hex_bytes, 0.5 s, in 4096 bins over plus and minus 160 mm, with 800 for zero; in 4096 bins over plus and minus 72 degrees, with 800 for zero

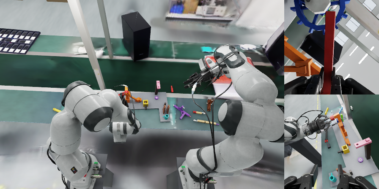R 308 830 596, -77 63 -10, 16 34 93, 43. L -127 996 614, -4 -1 100, -61 -79 -3, 17. Camera 1185, 2 85 53, 100 -2 0

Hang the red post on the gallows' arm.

8008008008008008008437B46EE8007FC8044B6FF0
